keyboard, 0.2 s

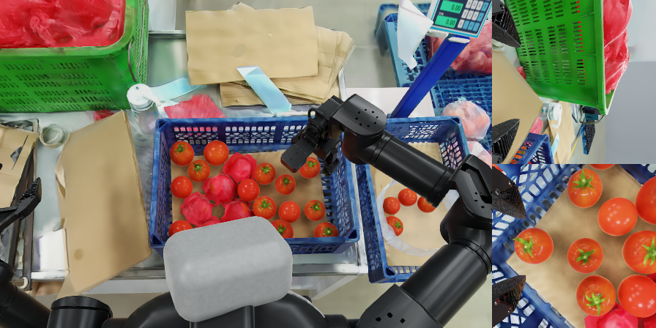R 185 1083 456, 0 100 0, -71 -1 70, 77. L -487 888 356, 33 26 91, 94 -1 -34, 92. Camera 1397, 1 92 38, 100 -1 0

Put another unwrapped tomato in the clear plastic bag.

R> f8 w1
